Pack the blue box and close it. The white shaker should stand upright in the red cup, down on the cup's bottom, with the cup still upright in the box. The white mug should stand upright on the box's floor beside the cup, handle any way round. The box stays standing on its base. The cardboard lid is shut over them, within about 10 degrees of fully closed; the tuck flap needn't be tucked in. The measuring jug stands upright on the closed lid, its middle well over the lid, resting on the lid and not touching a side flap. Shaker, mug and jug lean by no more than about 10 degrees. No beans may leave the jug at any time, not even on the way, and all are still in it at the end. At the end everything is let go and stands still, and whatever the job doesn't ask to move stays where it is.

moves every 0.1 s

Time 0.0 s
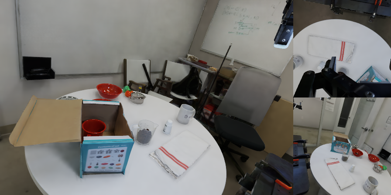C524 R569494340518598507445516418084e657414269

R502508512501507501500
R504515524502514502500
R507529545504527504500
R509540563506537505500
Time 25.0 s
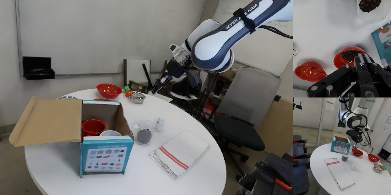C524 R524564416462591514463499407000e615434353

R503497498
R503496498
R511504502500499500514
R520512506500500500508
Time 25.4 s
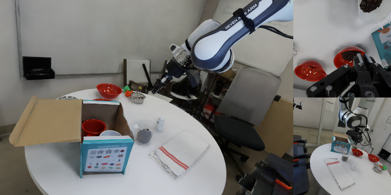C524 R525565417462591514464500407007e616435354

R536528515499500499522
R549543521499500499515
R557553526499500499532
R559558529499500499523
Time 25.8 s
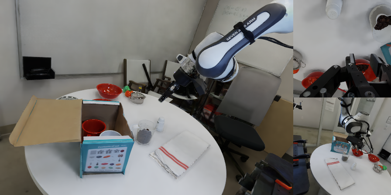C524 R536573422463592514464499407028e620438358

R551553528500500499526
R542546526500499499518
R528534520501499499514
R519524515501499500506
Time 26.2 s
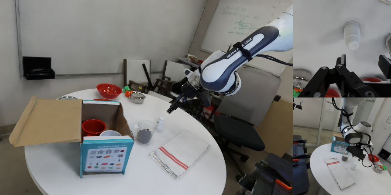C524 R552587429464593513463499407055e627448365

R509513510
R504507506
R502503504
R501501502
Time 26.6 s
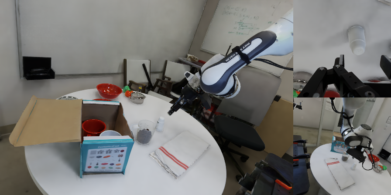C524 R554591431464592513463499407060e628451367

hold
hold
hold
R502501501
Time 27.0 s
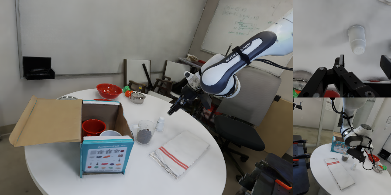C524 R554591431464592513465500406060e628451367

R502501501
hold
hold
hold
hold
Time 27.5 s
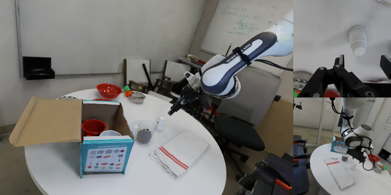C524 R554591431464592513465500407060e629452367

R494510501
R489520503
R484530505500500499500
R481537506
